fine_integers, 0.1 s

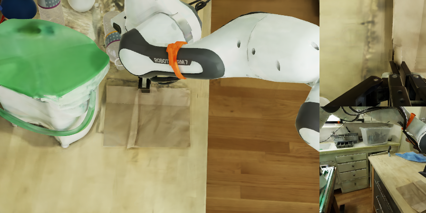R 636 -390 34, 2 -1 -100, -6 100 -1, 9. Camera 506 473 1139, 7 -59 -81, -99 -11 0
63598,-38994,3416,-995,31239,-142,858

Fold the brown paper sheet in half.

62678,-35381,10676,-738,31343,-1854,0
